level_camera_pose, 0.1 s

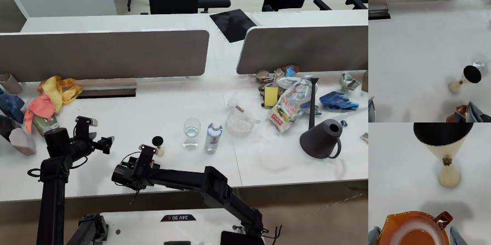R -158 882 372, -1 69 72, 96 22 -20, 58. L -295 713 400, 38 55 75, 93 -20 -32, 77. Camera 983, 1 84 55, 100 -1 0
R461721343499569572596522480058 L426678350538555575593480468077

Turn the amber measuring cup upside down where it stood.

R463716343483578561574551456044 L439682345570557544572442461078
